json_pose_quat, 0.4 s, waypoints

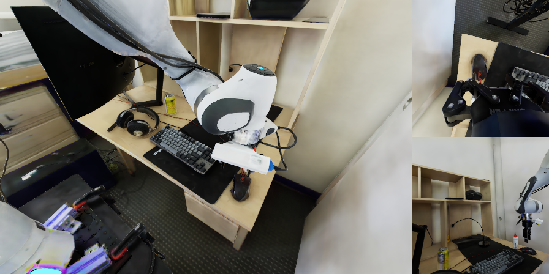R 501 -295 104, 1 4 -100, -23 97 4, 84. Camera 161 -418 555, 62 45 -65, 58 -81 -1
{"arm": {"position": [0.501, -0.295, 0.104], "rotation": [0.008, -0.117, 0.993, 0.019], "gripper": 0.084}}

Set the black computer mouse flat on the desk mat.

{"arm": {"position": [0.499, -0.326, 0.102], "rotation": [-0.004, -0.130, 0.992, 0.008], "gripper": 0.085}}
